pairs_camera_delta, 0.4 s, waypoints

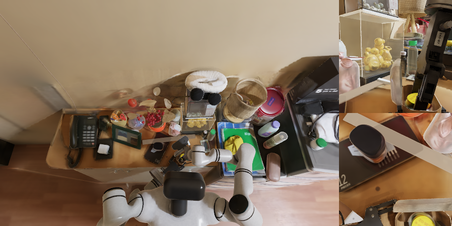R 88 267 1148, -13 26 96, 79 -55 26, 49. L 65 291 1159, 71 -54 44, 69 66 -31, 60. Camera 1190, 0 -42 -91

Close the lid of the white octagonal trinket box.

R: position x=+1 y=-29 z=-61 rotation rx=-2.5 ry=+1.6 rz=-0.7 grip=+1 | L: position x=+0 y=+0 z=+0 grip=-41
